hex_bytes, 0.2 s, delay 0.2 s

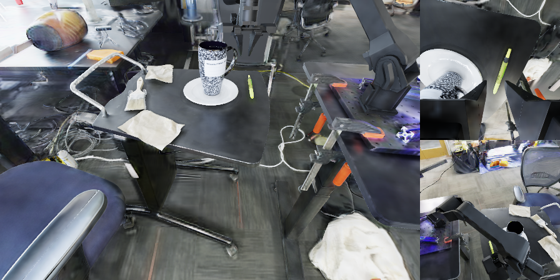R 124 271 726, 0 97 -26, 99 4 13, 26. Camera 376, 0 69 72, 100 -1 0

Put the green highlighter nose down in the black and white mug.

7F78098118168017F8B2D
